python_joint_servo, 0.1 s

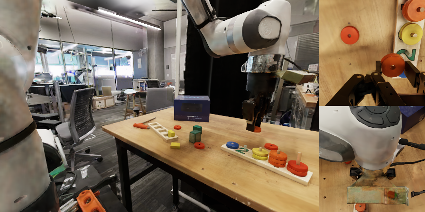R joints -7 17 -9 -115 6 130 -105, 578 -153 88, 0 2 -100, -100 8 1, 36. Camera 64 -299 254, 62 75 -21, 77 -64 -2
arm.servo_j([-0.115, 0.297, -0.159, -2.002, 0.101, 2.275, -1.827])
arm.gripper.move(0.036)

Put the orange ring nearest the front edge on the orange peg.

arm.servo_j([-0.158, 0.263, -0.188, -2.052, 0.087, 2.295, -1.892])
arm.gripper.move(0.000)
